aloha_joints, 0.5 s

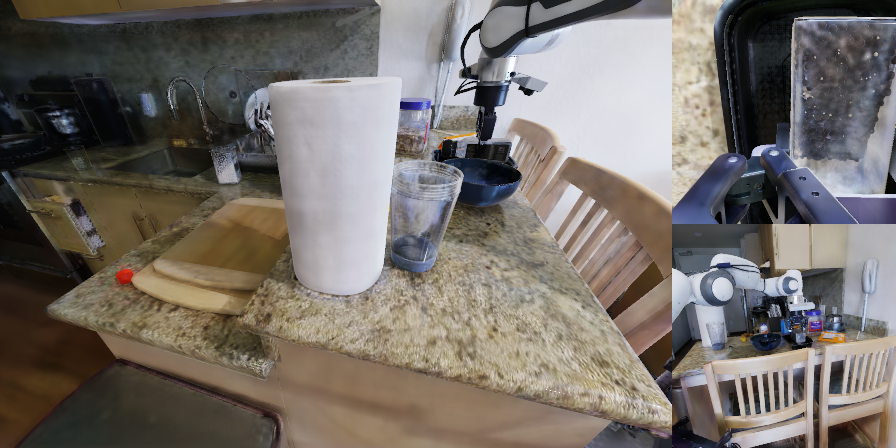R joints -20 45 3 -57 -3 101 -53, 714 -249 75, -3 -4 -100, -57 82 -1, 56. Camera 336 533 304, 69 -50 -53, -60 -80 -2
[-0.349, 0.780, 0.044, -1.002, -0.058, 1.764, -0.931, 0.66]

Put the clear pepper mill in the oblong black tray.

[-0.362, 0.825, 0.059, -0.897, -0.050, 1.702, -0.996, 0.18]
